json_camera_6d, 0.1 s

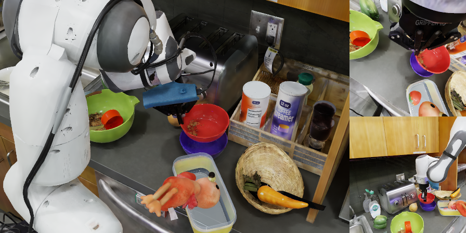R 17 8 1276, 23 70 68, 97 -15 -17, 2. Camera 978, 0 -74 -68
{"arm": {"position": [0.017, 0.008, 1.276], "rotation": [0.017, -0.696, 0.718, 0.974, -0.150, -0.168], "gripper": 0.002}}

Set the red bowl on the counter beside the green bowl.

{"arm": {"position": [0.012, 0.012, 1.266], "rotation": [0.026, -0.676, 0.736, 0.978, -0.136, -0.159], "gripper": 0.000}}
